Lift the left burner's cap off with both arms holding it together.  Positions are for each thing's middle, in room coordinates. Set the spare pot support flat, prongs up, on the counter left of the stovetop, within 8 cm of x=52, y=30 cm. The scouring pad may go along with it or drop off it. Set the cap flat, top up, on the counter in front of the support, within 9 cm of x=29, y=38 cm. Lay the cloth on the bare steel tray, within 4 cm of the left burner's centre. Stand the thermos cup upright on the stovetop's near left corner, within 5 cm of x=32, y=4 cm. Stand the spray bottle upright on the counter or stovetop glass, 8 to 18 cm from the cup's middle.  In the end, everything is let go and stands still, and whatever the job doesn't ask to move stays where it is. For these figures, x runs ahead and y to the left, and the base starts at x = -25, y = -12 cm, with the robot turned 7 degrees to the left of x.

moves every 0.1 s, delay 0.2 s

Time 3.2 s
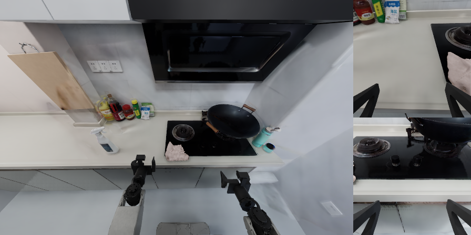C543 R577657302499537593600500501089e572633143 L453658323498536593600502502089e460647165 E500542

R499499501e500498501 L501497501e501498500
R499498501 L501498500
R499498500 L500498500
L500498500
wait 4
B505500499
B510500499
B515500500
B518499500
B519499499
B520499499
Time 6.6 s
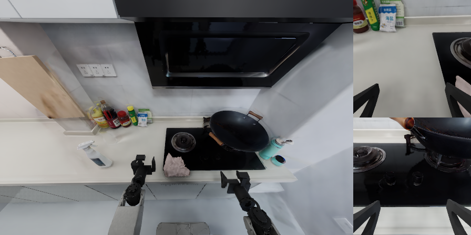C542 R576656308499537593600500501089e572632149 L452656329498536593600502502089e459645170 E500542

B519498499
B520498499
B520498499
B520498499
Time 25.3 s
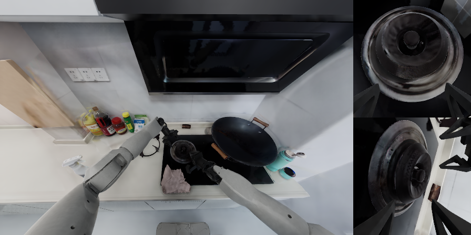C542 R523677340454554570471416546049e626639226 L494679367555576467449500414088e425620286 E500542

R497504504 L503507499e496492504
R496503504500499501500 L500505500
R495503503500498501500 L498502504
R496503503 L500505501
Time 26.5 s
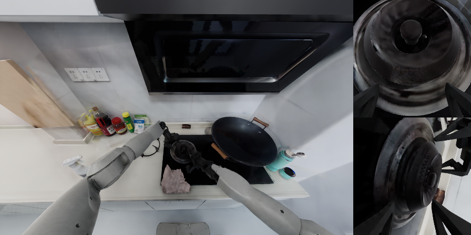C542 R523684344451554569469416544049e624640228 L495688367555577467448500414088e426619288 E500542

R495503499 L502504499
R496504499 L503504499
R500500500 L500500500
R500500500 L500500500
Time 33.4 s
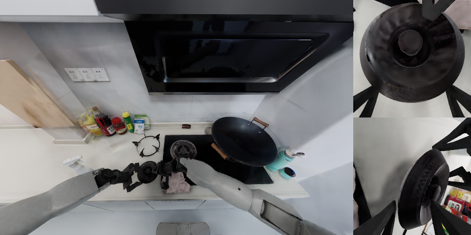C542 R458678311422562499438422499047e594644256 L435681305552580530548502412091e355576215 E500542

R435471481499488510500 L476491489501494495500
R436471480498489510500 L477491490501494495500
R438470480498489511500 L478490491501494496500
R445470481498490510500 L484490494501495496500
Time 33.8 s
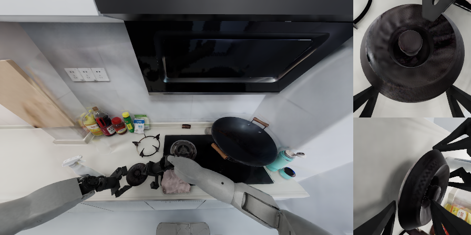C542 R439679308423562488439422490047e578644263 L417682299548580537559502419091e353561215 E500542

R451470482498492510500e470489520 L490490496502497495500
R459470484497494510500e479488519 L498490499502498495500
R466469486497495510500 L503489501502499495500
R473476488497496510500 L510495505503500495500
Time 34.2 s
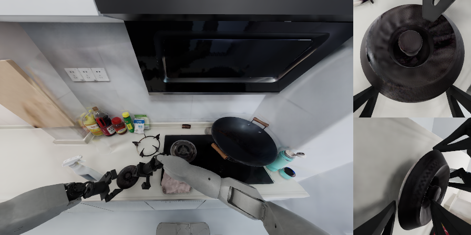C542 R429679306424562482440422486047e569642268 L408682296545580540564502423091e352554215 E500542

R477485486497497510500 L513503504502501495500
R482492486497497509500 L515508502501502495500
R486494486498497508500e498494507 L515509500501502495500
R488494489498498508500e501493508 L512507498502502495500
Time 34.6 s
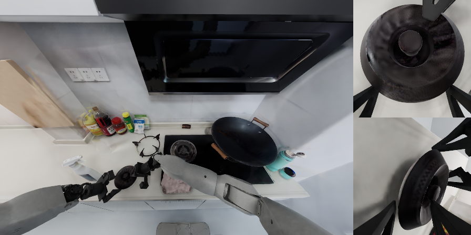C542 R427682307423561481441420485047e568641270 L406685296545580541565502424091e352555215 E500542

R492494492498498507500 L510505498502501495500
R496491497497499507500 L506502499502501496500
R500493498498499506500 L502501497501501497500
R505495499499499505500 L498500493501501497500
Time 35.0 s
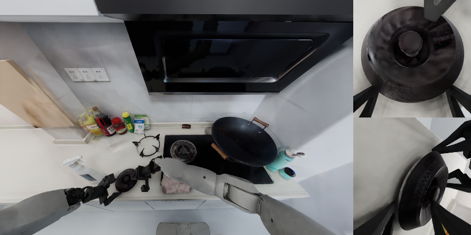C542 R427687305421558479444418486046e569641271 L406690294547579541564502423091e353559214 E500542

R509496501500499504500e514492509 L495499493
R513495502e518491511 L491495492
R517493506 L487493490
R517485509 L487484492
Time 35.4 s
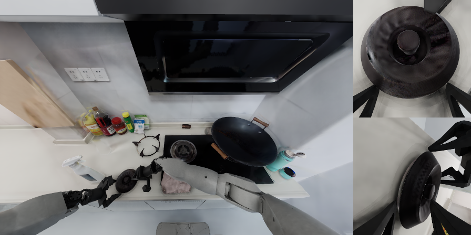C542 R429687303419554476448416486045e572640272 L405690291550576541563501423090e353558214 E500542

R515480505 L488478493
R508483502 L493483497
R502490501e506493506 L497491501e500487506
R500494499e503494505 L502496502e500496504
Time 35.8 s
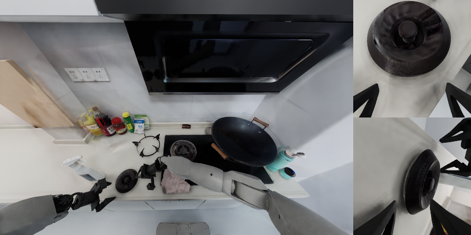C542 R435683306419554478448416486045e577638274 L399685288549577541563501422090e352551215 E500542

R500494500 L502499498
R500494501 L501499499
R499494500 L502497503
R500496500 L501497503
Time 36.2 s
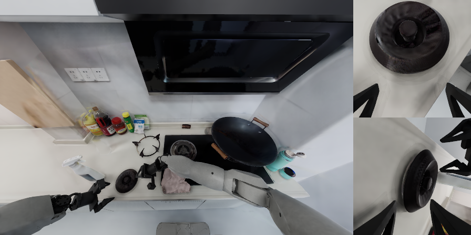C542 R435683306419554477448416485045e578637275 L400685288549577541563501422090e352549216 E500542

R500497500 L501498501
R500497500 L501498500
R499498500 L501498500
R499498500
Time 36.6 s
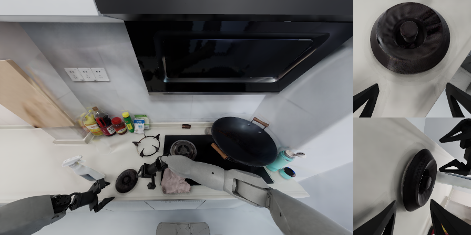C542 R436682306419554477448416486045e579637275 L400685288549577541563501423090e352549216 E500542

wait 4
R505494499499502500500 L498497499
R511489499499503500500 L496496498
R524483497497508500500 L491493495501501499500
R534482498494513500500 L488491493501502498500
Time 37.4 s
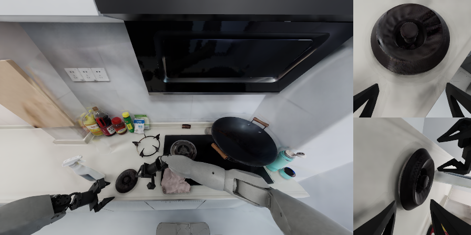C542 R436679306418553478449415487045e582637274 L400684288549576542563501423090e352547217 E500542

R539490492487518501500 L481489489501502498500
R539498490483521500500 L476487489502502498500
R535503487481521501500 L471484486502503498500
R533505487481521501500 L469482485502503498500
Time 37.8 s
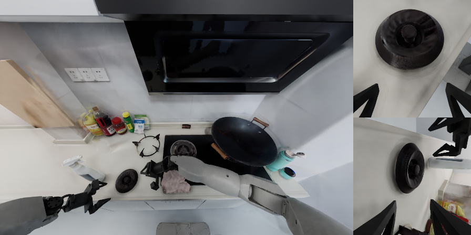C542 R449671307413549492450414513045e595639266 L395680285555572542561500421090e353542218 E500542

R531503487481521502500 L466480484502503497500
R532502488481521502500 L465478484503504497500
R532503488481522501500 L464477487504504497500
R532504487480522501500 L464476490504503496500
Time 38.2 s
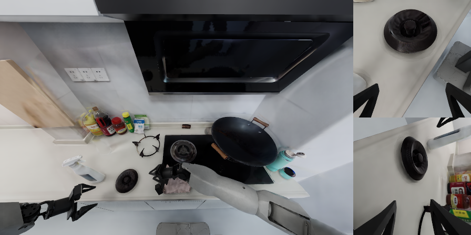C542 R461671304412546507463421549045e606643251 L384672278561567542557500418090e354533219 E500542

R530503486480521502505 L465475498504502494500
R530503486481521502505 L465474502505501493500e499499487
R530502487481521502500 L466474510507500492500e498506482
R531502487480521502500 L467470517508500490500e496512478
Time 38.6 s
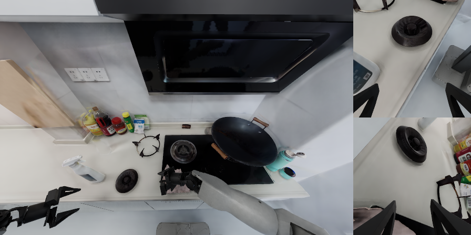C542 R473672302415548522485438577049e613644235 L371663275568560542553499415090e355530218 E500542

R530502486481521502500e506502451 L468470527510498489500
R529502486481521502500e502502450 L471469530510498488500
R529502484479523502500 L472470532510498488500e496525485
R529501483478523503500 L474474531509498490500
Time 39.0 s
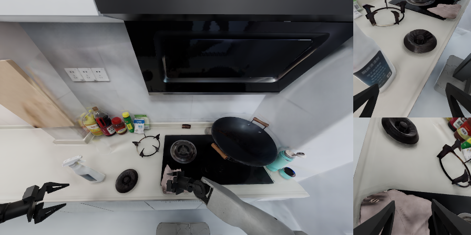C542 R486671300423553534512459590049e617645219 L360652281575546547554498416090e354534213 E500542

R528500484479523503505 L478477527508498491500
R527500486480522503505 L481482524507497492500
R520500486483518503500 L487488515504499494500e498519495
R515500487487514503500 L490491513503499495500
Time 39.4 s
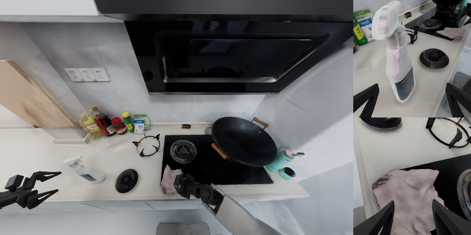C542 R500672296435563542546488588053e614646200 L350642291579530554556501417090e353542210 E500542

R510499490490511502500 L493491511503500496500
R509498493492509502500 L494493510503499498500
R504498495495505501500 L498498503
R500499497
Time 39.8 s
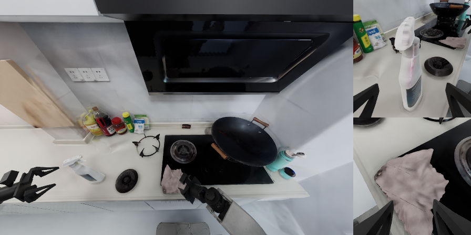C542 R505672294440567543558499582053e610646191 L348639294580524555556501417090e352546209 E500542

R499499498
R499498499
R499498499
hold
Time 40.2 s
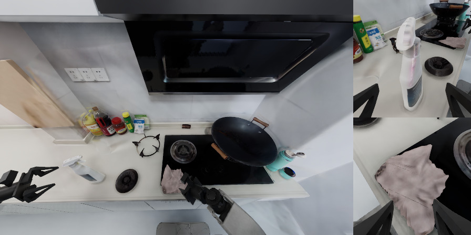C542 R505672293441568543559501581053e608647188 L348640294580524555556500417090e352547210 E500542

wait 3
R495504503 L505501504501500498500
R489509505500502501500 L511502508502500497500
R478519509500504501500 L523506516503500494500
R469526513501506501500 L531509522505500493500
R472526511500504501500 L534509522504500494500
R480522509500503501500 L532508518502500496500
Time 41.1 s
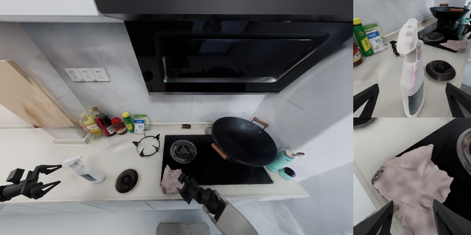C542 R498679295443568546564501577053e601649188 L354642300581518556557501418090e352551211 E500542

R493518506 L523504512
R499514504 L516501510
R502510501500500500460 L508499506500500500460
R503508500499500499460 L503499501500500500460
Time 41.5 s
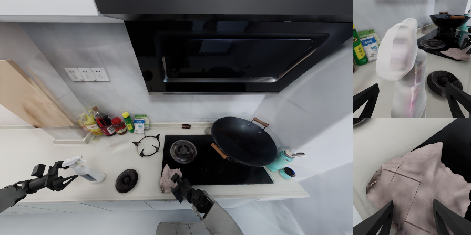C542 R492685298442565548565502576047e593652188 L364644306582514556557501418083e352556212 E500542

R504508499499500498460 L501499499500500500460
R506508500499501497480 L501499499500500500460
R506510499499501497491 L501499499500500500460
R506509499499501497491 L501499499500500500460
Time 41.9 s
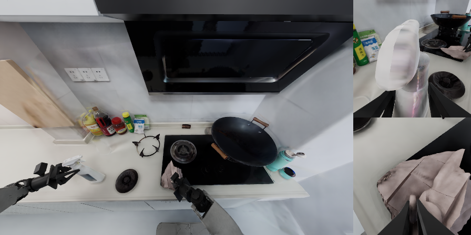C542 R491684298441564549565502576010e593652189 L364644307581514556557501418042e352556212 E500542

R505508499499500497491 L501499499500500500460
R505508499499500497491 L501499499500500500460
R506508498498501497491
R506508499
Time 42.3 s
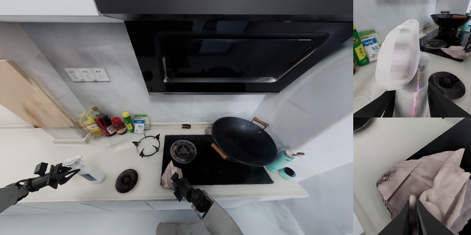C542 R491684298441564549565502576010e593652189 L364644307581514556557501418042e352556212 E500542

R505508498
R505508498
R505508498
R505508498
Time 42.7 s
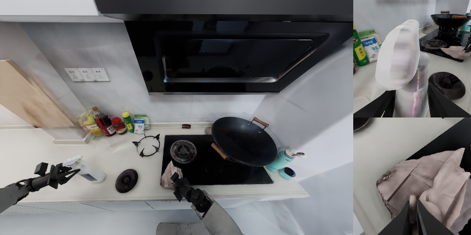C542 R491684298441564549565502576010e593652189 L365644307581513557557501418042e352555212 E500542

R506508498
R505508498
R505508498
R505508498
R505508498
R505508498
R506508498
R505508498
R505508498
R505508498
R505508498
R505508498
R506508498
R505508498
R505508498
R505508498
R505508498
R506508498
R505508498
R505508498
R506504500499500499491 L500492500
R506500501500500499491 L501486499
R507489505502499501491 L502472498
R507479508503499503491 L500459501
R507468512505499505491 L508458506
R504460513506498507491 L516464510
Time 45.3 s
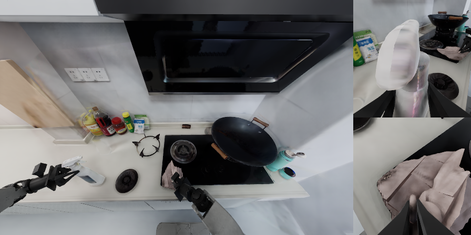C542 R494682300441563550565501576010e595651189 L367637304582515555556498417042e353548210 E500542

R501455514507497508491 L536478514502498500490
R504455518507498507491 L551488516
R507459524507501507491 L561492517501498498490e500500496
R509462529507504507491 L566493517501498498490e499505496
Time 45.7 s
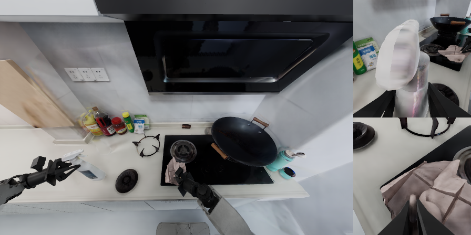C542 R495669305435556552563502577010e597651191 L379631309580516558559500419042e353541209 E500542

R513474537505508505491 L571491520502497499490
R515481544503511504491 L574486519504499498490
R517487549502513502491 L571489512503499497490
R518493551501514501491 L569494507502498498490
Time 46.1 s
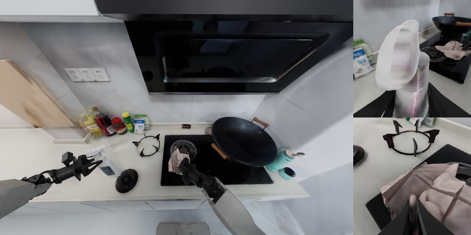C542 R502660318438549562571501571010e594653196 L405631315578516561561500421042e353542209 E500542

R513500547500513501491 L570494503502499498490
R509505543499512501491 L572492502502499497490
R503511534498509500491 L570493501502499497490
R500514528498507499491 L569493500502499497490
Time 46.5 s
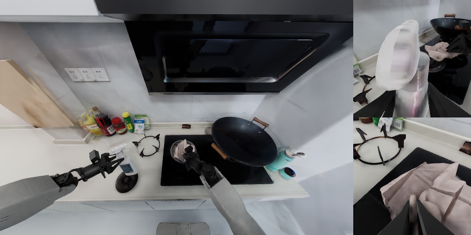C542 R509663337452550572583501555010e583656202 L430632316575517564565500424042e352550211 E500542

R497516523497506499491 L558497500502499497490
R497516522497505499491 L547501500502500497490
R496516521497505499491 L527512502
R497515521497505499491 L513521502
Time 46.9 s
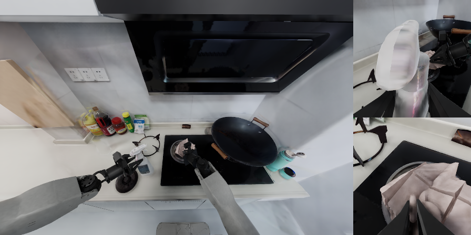C542 R509673345460556573588502548010e574657208 L452635316574516565566500425042e353562215 E500542

R497514520497505499491 L505520502
R496514520497504499491 L502515503
R496508516499503500491 L503505504
R497503512500502500491 L502504503
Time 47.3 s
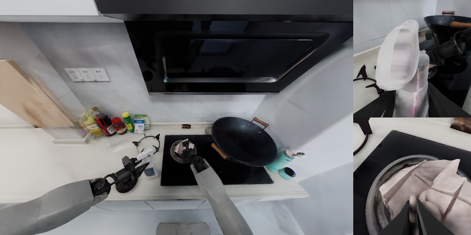C542 R509682352467561572591501541010e568658212 L455644315574516565566499425041e354571217 E500542

R499500507500501500540 L502503502501500499539
R499498504500501500540 L501501501500500500539
R500497502500500500540 L500500501500500500534
R499496501500500501522 L500500501500500500514
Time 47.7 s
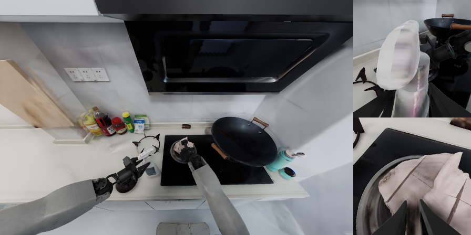C542 R508683355469562572592501539037e565658215 L456644316575513565566500425065e355573217 E500542

R499496501501500501509
R499496501
R499496501
R499497501
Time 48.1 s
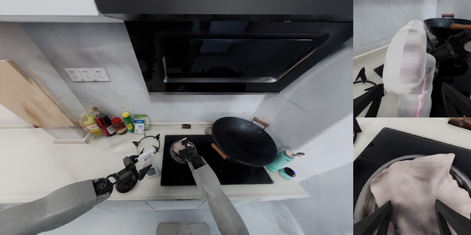C542 R509683355469562572592501539059e565658215 L456644316574513565566500425079e355573217 E500542

R499497501
R499498500
R499498500
hold
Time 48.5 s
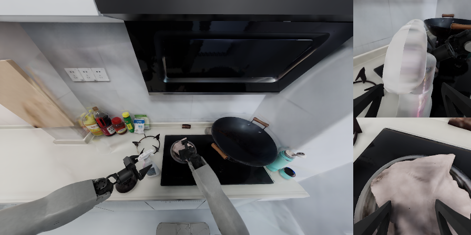C542 R509683356469562572592501539059e565658215 L456645316574513565566500425079e355574217 E500542

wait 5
R501492498 L499498499
R503486495 L498498498
R508474488502500500500 L497498498
R513468481503500501500 L497498498
R526477467503501501508 L496498497
R537488457503502500508 L496498496
